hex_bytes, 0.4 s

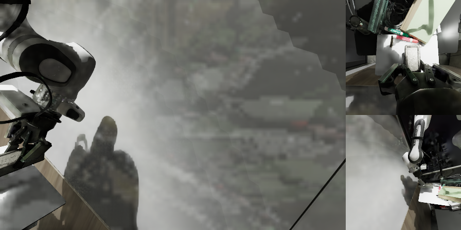R -286 381 439, -13 97 -21, -90 -2 43, 50. Camera 509, 9 19 98, 90 -44 0

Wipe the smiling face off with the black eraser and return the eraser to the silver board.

7CD7F6907800800800E84
